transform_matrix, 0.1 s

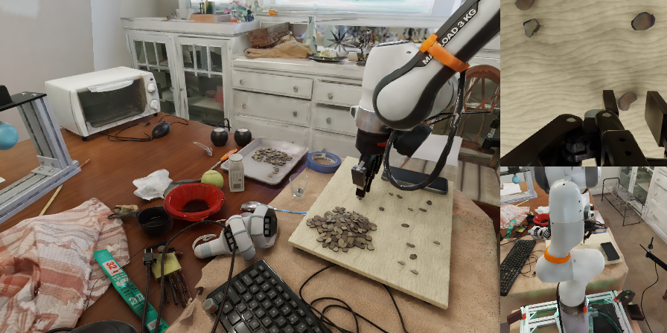R 462 -136 70, -3 1 -100, 18 98 0, 27. Camera 382 535 501, 46 -73 -51, -85 -53 0
matrix: -0.983 0.183 -0.030 0.462 0.183 0.983 0.007 -0.136 0.031 0.001 -1.000 0.070; gripper: 0.027

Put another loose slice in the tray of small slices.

matrix: -0.983 0.183 0.002 0.467 0.183 0.983 -0.003 -0.136 -0.003 -0.002 -1.000 0.059
